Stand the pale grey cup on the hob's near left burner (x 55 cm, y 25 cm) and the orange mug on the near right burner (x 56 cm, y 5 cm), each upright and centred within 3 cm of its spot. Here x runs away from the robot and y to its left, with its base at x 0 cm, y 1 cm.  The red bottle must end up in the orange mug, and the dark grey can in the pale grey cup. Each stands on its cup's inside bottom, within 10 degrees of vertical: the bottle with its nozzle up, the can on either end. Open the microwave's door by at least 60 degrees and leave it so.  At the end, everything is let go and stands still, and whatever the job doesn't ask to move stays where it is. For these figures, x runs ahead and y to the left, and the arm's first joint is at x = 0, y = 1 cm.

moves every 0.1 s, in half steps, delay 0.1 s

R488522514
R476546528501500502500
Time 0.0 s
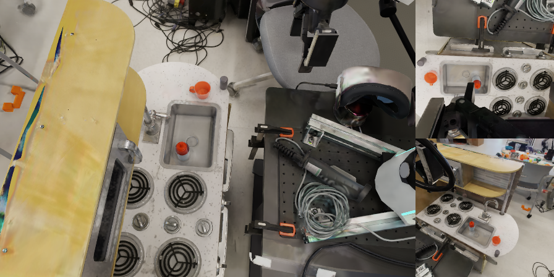C568 R542617333498599487500487401088e652530293

R455586554504500502500
R438618574505498504500
R428640587507498502500
R422650593506498501500
R417652592506498501500
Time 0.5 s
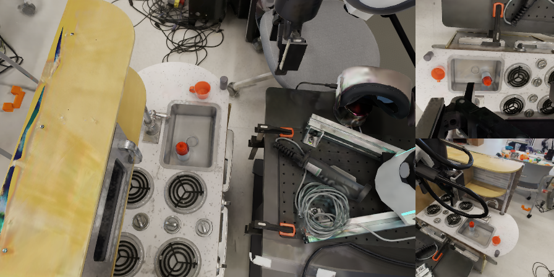C568 R534635344495599491500491400088e635527298

R412648593
R406644598506498501500
R404644602507498502500
R402646606510498503500
R403650608510496503500
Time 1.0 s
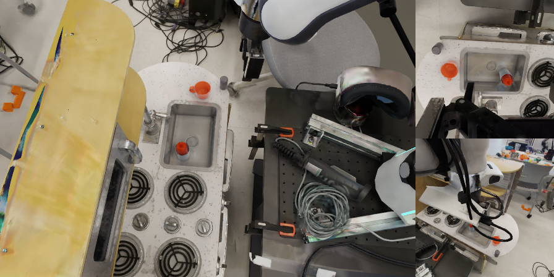C568 R520662359492599493500492400088e603530305

R404652609508496501500
R403654608508496501500
R403658608507498502500
R404662605508498504500
R409666596506498505500
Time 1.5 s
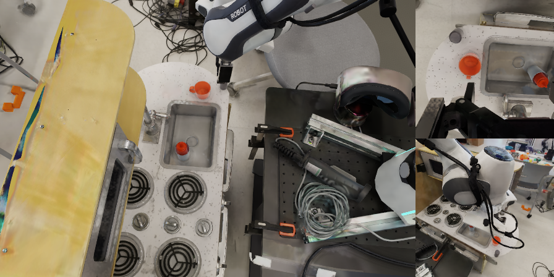C568 R508686374492600497500497400088e575545313

R413668588505498506500
R427656570504498505500
R439642556502500506500
R459608536502500506500
R473578520502500506500
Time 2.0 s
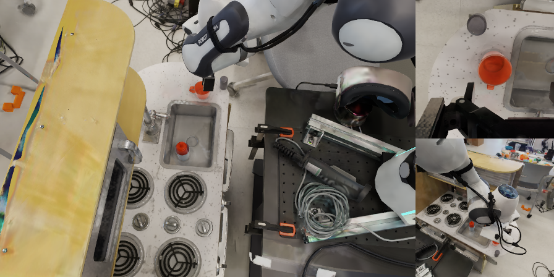C568 R499715385493600499501499400088e559567324

R480540513502500506500
R480514510500500507500
R480498510500500507500
R482492509500500507500
R484494509500500507500
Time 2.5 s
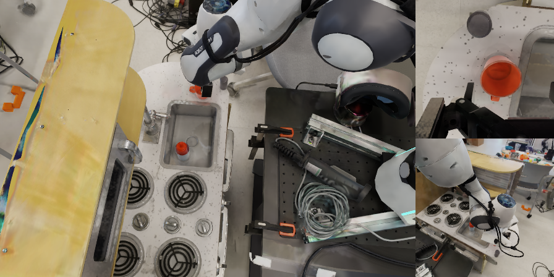C568 R498723386492600500501500400088e557575327

R488494507
R490496507
R494498505
hold
hold
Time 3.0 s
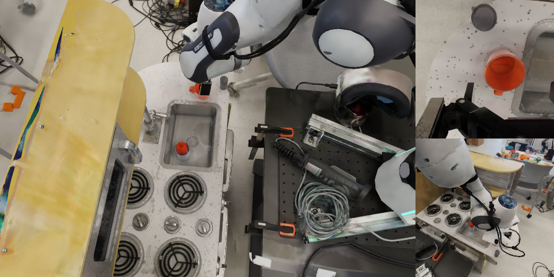C568 R496722387489599500501500400088e557575328

hold
hold
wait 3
R495520506500500497489
R490540513500498497489
R490560513500498497490
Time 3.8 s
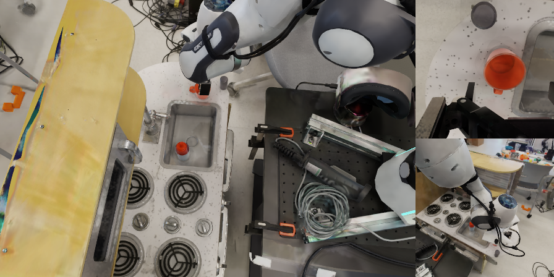C568 R496723387489599500501500400081e557576328

R491574512
R499568506
R504556502
R502532503
R500514503
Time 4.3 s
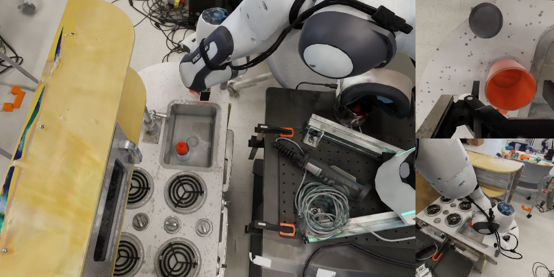C568 R496734387491600500502500400076e555584330

R495502504
R495498504
R495498504
hold
hold
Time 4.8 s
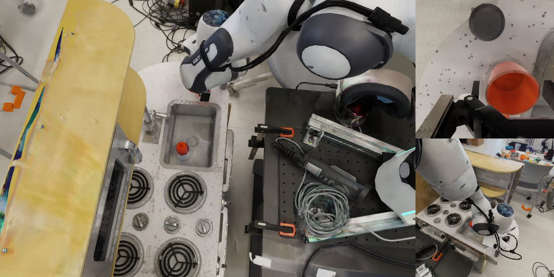C568 R496734387490600500502500400076e555585330

hold
hold
hold
hold
R502502499500500500460
R502502499500500500460
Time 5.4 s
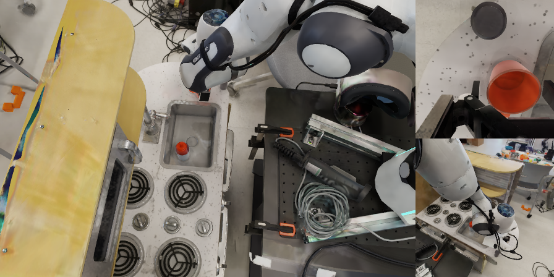C568 R496734388490599500502500400075e555585331

R502502499500500500460
R500502500500500500460
R502502499500500500460
R502502499500500500460
R502502499500500500460
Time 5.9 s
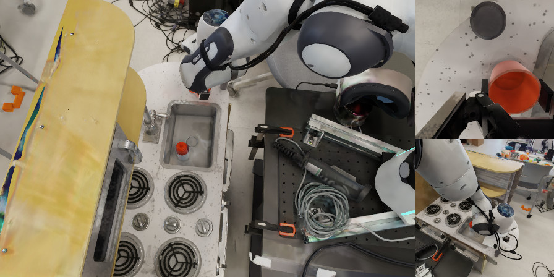C568 R496734388490599500502500400058e555585331

hold
R508474494
R515446486
R503426448
R492408406
R484414359
R485430326
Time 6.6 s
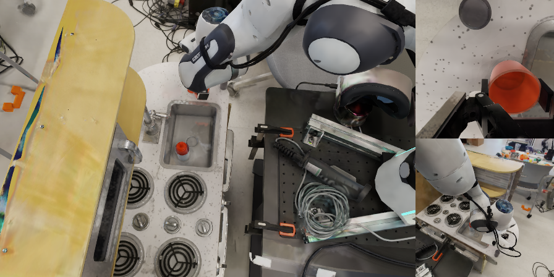C568 R493729382489599499503499400058e555580328

R493450310
R500466310502506496490
R505472316502506496490
R505474324503508498490
R503474328502508499490
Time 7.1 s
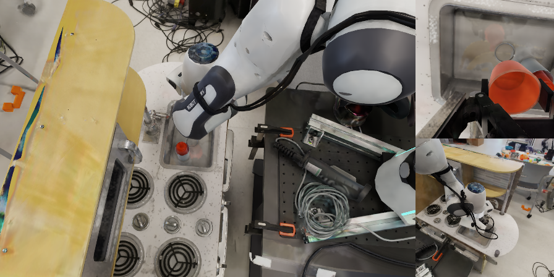C568 R487724348490599499505499400058e552571311

R502472329502508499490
R500474330502508499490
R498476331503508500490
R499484348503508500490
R501490364503508500490
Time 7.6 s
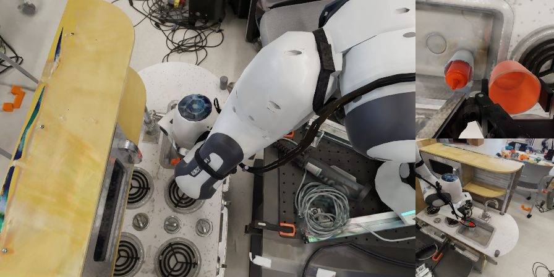C568 R484724314490599498505499400058e551569294

R498504411503508500490
R495518454503508500490
R501524492503508500490
R503526510503508500490
R504522512503508500490
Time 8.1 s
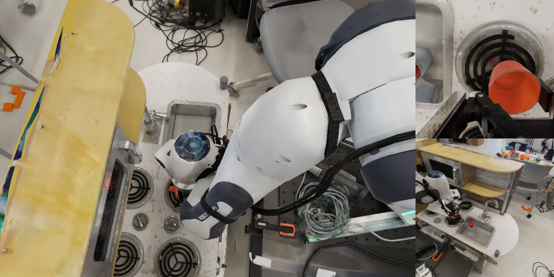C568 R483727298490600498505499400058e551570284

R503516508501508502490
R498508504501506502490
R497502502501506502490
R494498502500506503490
R496496501500506503490
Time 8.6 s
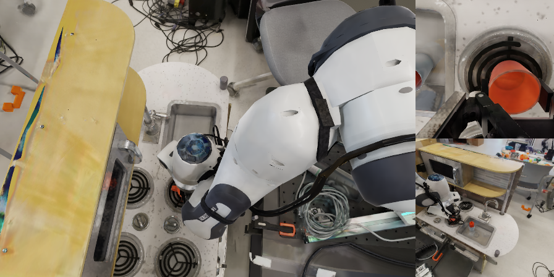C568 R484730299491600500504500400058e549573284

R497496502500506503490
R497496502501506502490
hold
hold
hold
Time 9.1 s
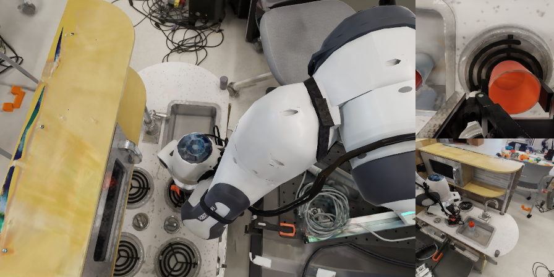C568 R484729299490599499502500400058e549573284

hold
hold
hold
hold
R503500500500500500518
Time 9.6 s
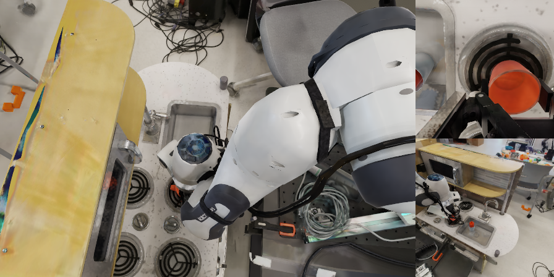C568 R484729299489599500501500400058e549573283

R503500500500500500519
R504500502499500498518
R504500502499500498513
hold
hold
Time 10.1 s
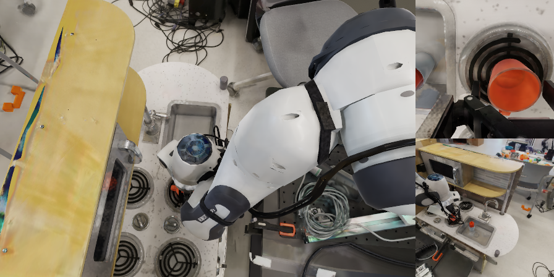C568 R483729299489599500501500400076e550572283

R511472502
R520446503
R505436554498498501493
R490432600498496504493
R484448639498494507486
R488468664496492505492
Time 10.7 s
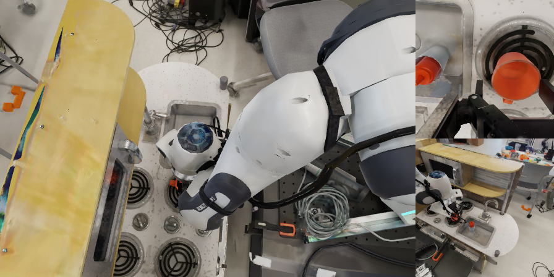C568 R482723307487599502500502400068e551569287

R490488650494490505488
R486500625494490505495
R483512578494490505500
R483522540494490502500
R484524509496490501500
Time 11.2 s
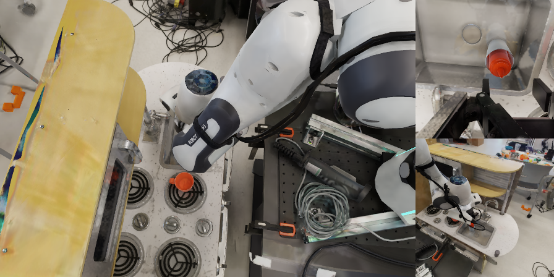C568 R481721336483599501501502400056e552569305

R485520494497492500500
R486512491497492500500
R487506492497492500500
R488502497498494501500
R490502497497494500500
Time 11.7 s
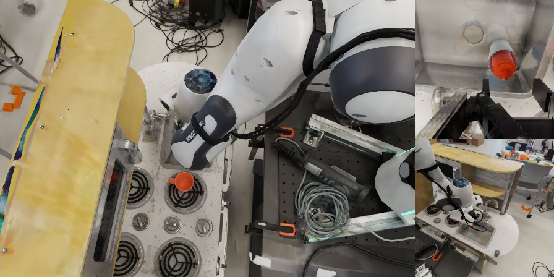C568 R480723335483599501503501400056e551571307

R493502498
R496502501
hold
hold
hold
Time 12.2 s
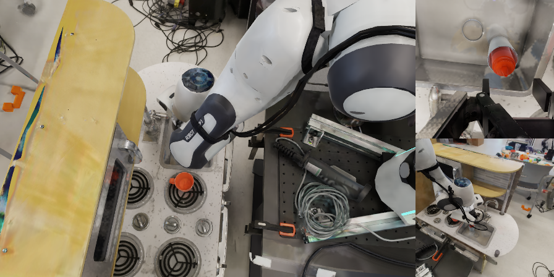C568 R479723335483599499505500400056e551571308

hold
hold
hold
hold
hold
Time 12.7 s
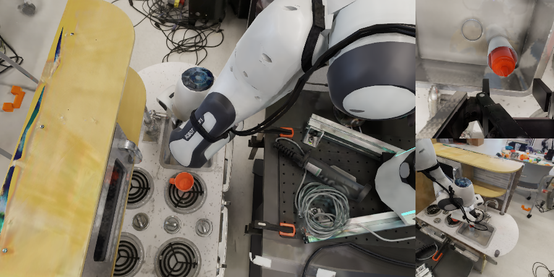C568 R479724335483599499505500400056e551572308

hold
R494522502
R485544506
R485566506
R486580508
R496574505
R502560503
R499536506504500505500
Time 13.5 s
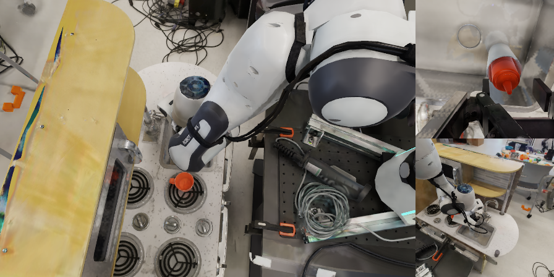C568 R480735335485599497505498400056e548580310

R495516506505500506500
R490502507505500506500
R490496507505500506500
R490496507504500505500
R493498508504500505500
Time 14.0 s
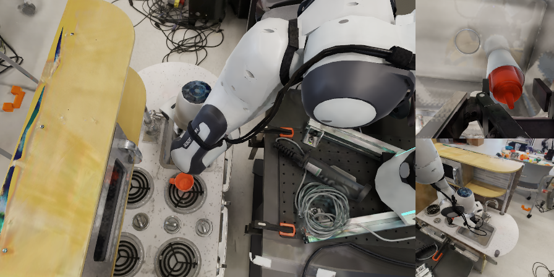C568 R480737335485599498505498400056e547583311

R496498505
R498500504
hold
hold
hold
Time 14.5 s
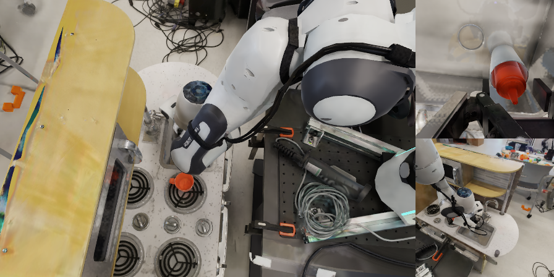C568 R478737336483598499505500400056e548583311

hold
hold
hold
R503500500500500500460
R503500500500500500460
R503500500500500500460
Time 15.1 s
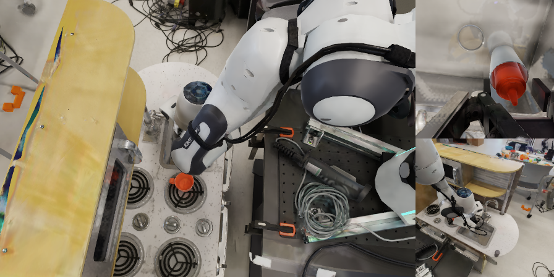C568 R479737336483598499505500400048e547583311

R502500499500500500460
R502500499500500500467
R502500499500500500469
R502500499500500500469
R502500499500500500469
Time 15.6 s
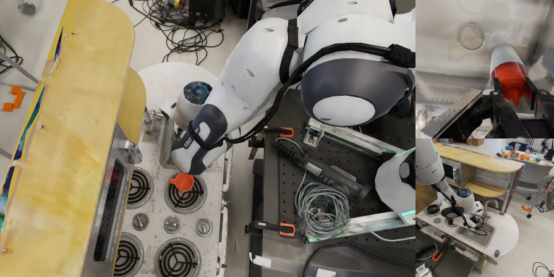C568 R479737336482598499505500400031e548583311

R510472497
R519444496
R518406494
R515374494
R514340485
R519320476
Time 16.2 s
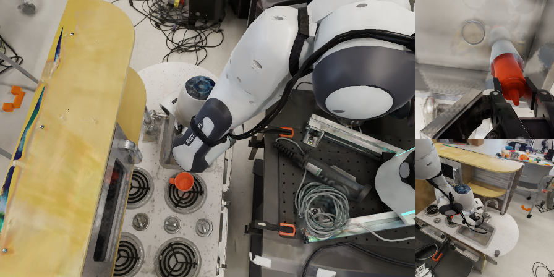C568 R479728336480598500505501400031e550576310

R524326432497502492490
R527340392497504492490
R532388349497504492490
R538432324497504492490
R544472335497504492490
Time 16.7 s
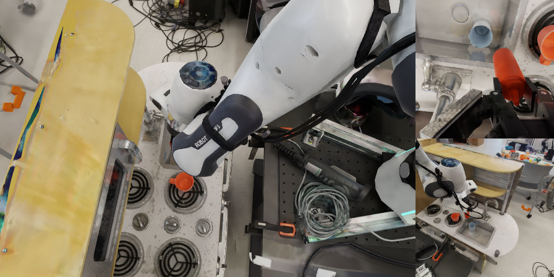C568 R478702318480598500507501400031e560556297

R543494360498506494490
R531506412500506497490
R520510453502508499490
R511504484502508499490
R502500499500508500490
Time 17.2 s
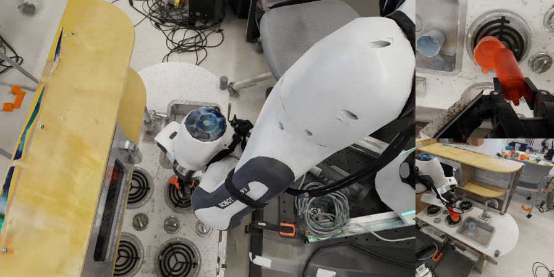C568 R484704299483599499508500400031e562553286

R498496504500506500490
R497496502500506500490
R497496502500506500490
R497496502500506500490
R497496502
R497496500
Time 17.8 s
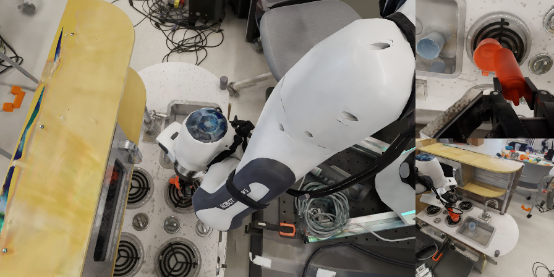C568 R484704299483599499506500400031e562553286

R498496497
R496498495
R496498495
hold
hold
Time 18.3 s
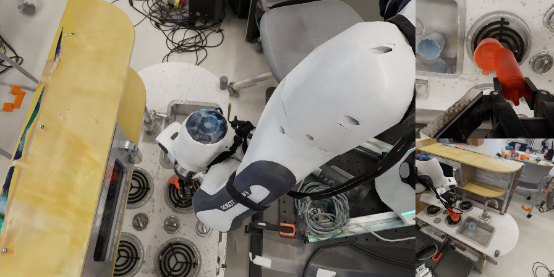C568 R484704299483599500505500400031e562553285

hold
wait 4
R500506520
R496508541
R487528540
R480546533
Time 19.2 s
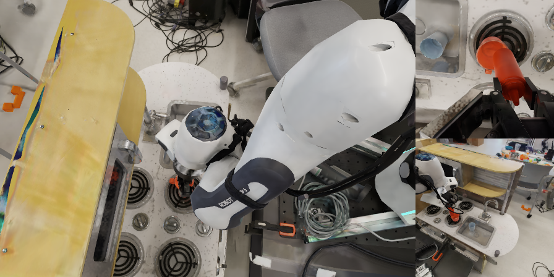C568 R483703302483598500504500400031e561554286

R482562516
R485572504
R493562498
R499550498
R500534503
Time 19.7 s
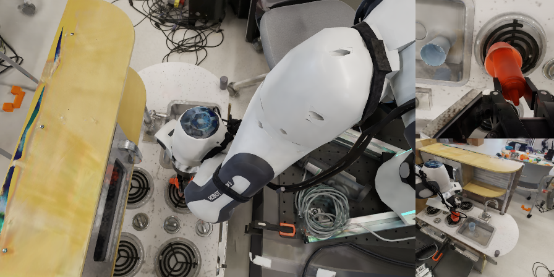C568 R483712304485599499504499400031e557559289

R498524504502498506490
R494516505502498506490
R494510505502498506490
R492508503500498507490
R492506503500498507490
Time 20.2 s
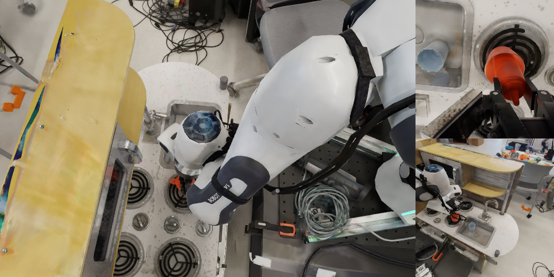C568 R484715303485599499504500400031e556561289

R494506505
R495506506
R496506505
R500504503
hold
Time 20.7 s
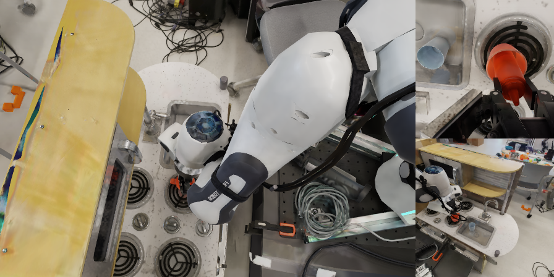C568 R483716304483598499505500400031e555562291

hold
hold
hold
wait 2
R500498500502500499525
R500498500500500497525
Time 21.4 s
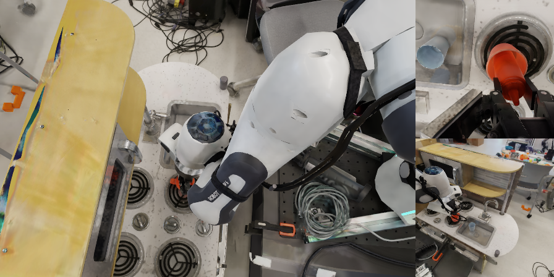C568 R483716304482598499505500400031e555562292

R500498500500500497525
R500498500500500497517
R502498499499500498508
hold
R510468497
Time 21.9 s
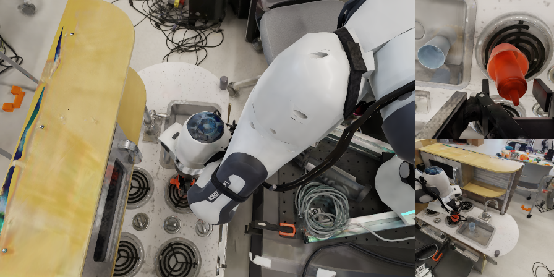C568 R483716304482598499505500400056e556561292

R519438496
R524412529498490501500
R533394560497482502500
R550412610495466504500
R564438649494456502500
R577464672492448503500
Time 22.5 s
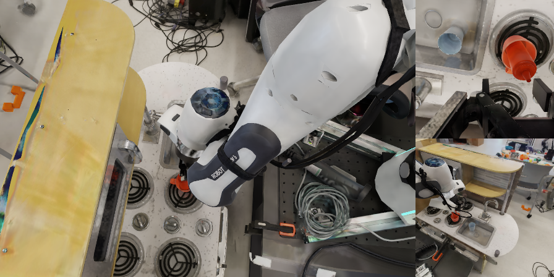C568 R484704313480598498514501401056e562554298

R579482678492444506500
R576488671492442509500
R570490660493442510500
R562490656493442510500
R552490656494440512500
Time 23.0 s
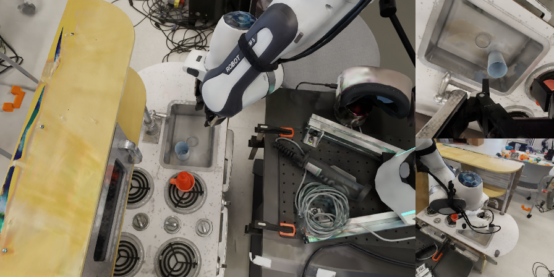C568 R499701349480597487545498411056e575551327

R544498659494440512500
R541506662492442513500
R536532661492444513500
R533554660492446513500
R516582631493458510500
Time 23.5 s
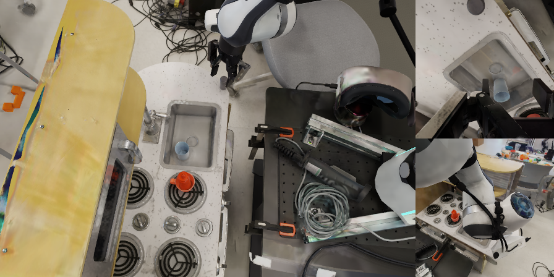C568 R512701379481595477574498432056e587555343

R502602603494468509500
R493600560496480505500
R492586529498486504500
R490556513500492503500
R491526512501494502500
